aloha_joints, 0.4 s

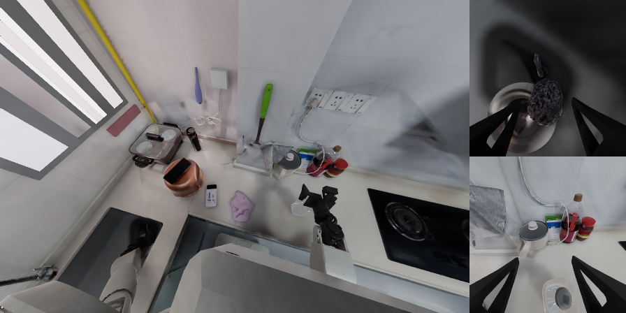R joints 31 -2 -2 125 -5 -26 0, 447 -240 487, 93 1 -36, -1 -100 -3, 89. L joints -28 15 37 -46 18 7 20, 23 667 31, 38 28 -88, 59 -81 -1, 88. Torso joints -88. Base. Head 14 57. Camera 143 75 1102, 53 14 -84, 25 -97 0
[-0.486, 0.256, 0.649, -0.798, 0.312, 0.121, 0.346, 0.98, 0.539, -0.042, -0.042, 2.184, -0.087, -0.448, 0.003, 0.99, -0.088, 0.000, 0.000, 0.000, 0.247, 0.998]

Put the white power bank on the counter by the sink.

[-0.586, 0.209, 0.680, -1.055, 0.325, 0.239, 0.326, 1.00, 0.539, -0.042, -0.042, 2.184, -0.087, -0.448, 0.003, 0.99, -0.088, 0.000, 0.000, 0.000, 0.246, 0.998]
